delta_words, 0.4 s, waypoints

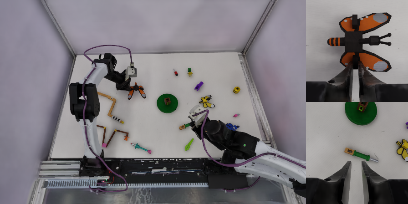R 158 786 314, -49 49 72, 74 -19 64, 18. L -162 893 576, 70 71 2, 11 -7 -99, 8. Camera 968, -3 88 48, 100 3 0

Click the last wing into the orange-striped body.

R tipaway 0 close 1 L left 47 down 19 away 37 tipnear 3 ccw 12 tipleft 3 close 8
